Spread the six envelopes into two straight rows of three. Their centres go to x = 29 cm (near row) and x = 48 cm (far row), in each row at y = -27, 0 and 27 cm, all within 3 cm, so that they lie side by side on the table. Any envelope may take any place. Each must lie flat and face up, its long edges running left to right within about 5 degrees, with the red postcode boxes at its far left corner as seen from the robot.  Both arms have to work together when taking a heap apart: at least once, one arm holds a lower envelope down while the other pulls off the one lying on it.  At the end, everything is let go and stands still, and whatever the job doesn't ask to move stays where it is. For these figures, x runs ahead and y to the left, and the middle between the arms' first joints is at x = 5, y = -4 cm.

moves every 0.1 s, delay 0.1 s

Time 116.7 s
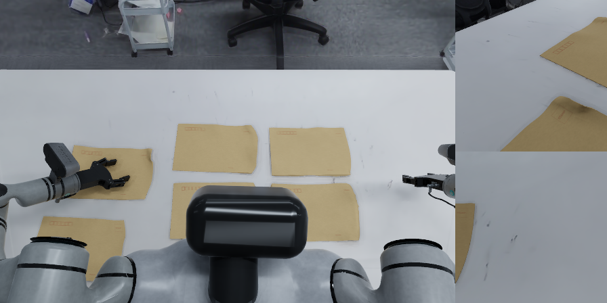C564 R627721339496586550600500508065e614648247 L422735348557564551566500425063e396659263

L501505500
L502504500
L501504499
L501503498
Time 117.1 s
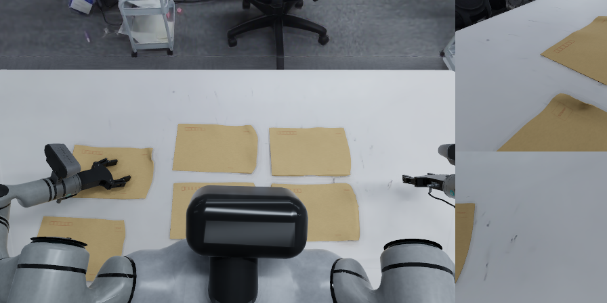C564 R627721339496586550600500508065e614648247 L423735349558564551566500425063e396660264

L500503498
L500503498
L500503498
L500503498
L500503498
L500503498
L500503498
L500503498
L500503498
L500503498
L500503498
L501502500
L502501503
L503502507
L504502510
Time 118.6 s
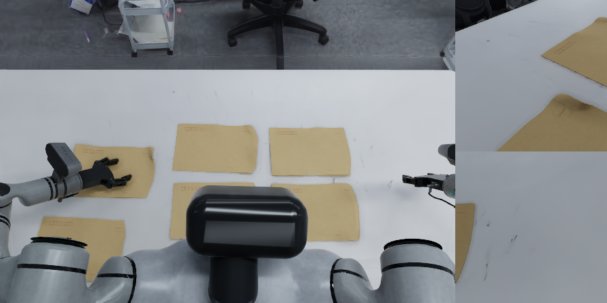C564 R627721339496586550600500508065e614648247 L423735350558564551566500425063e396660265

L506502513
L507502515
L507502516
L507502516500499501500
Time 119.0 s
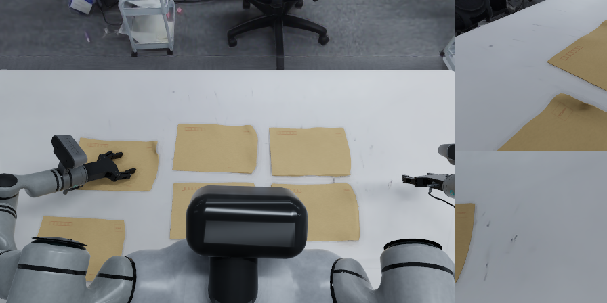C564 R627721339496586550600500508065e614648247 L426735355558564551566500425063e397660269

L507502516
L508502516
L507502517
L507502517
